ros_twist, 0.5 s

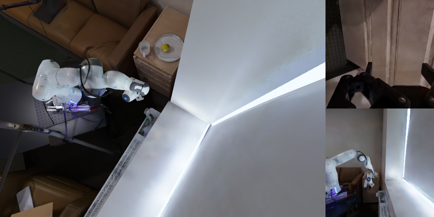R 578 -13 -119, 53 47 -71, 54 46 71, 89. Camera 535 -617 1452, 7 21 -98, 95 -32 0

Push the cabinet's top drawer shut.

twist: {linear: {x: 0.000, y: -0.002, z: 0.001}, angular: {x: 0.00, y: 0.00, z: 0.00}}
gripper: {position: 0.089}
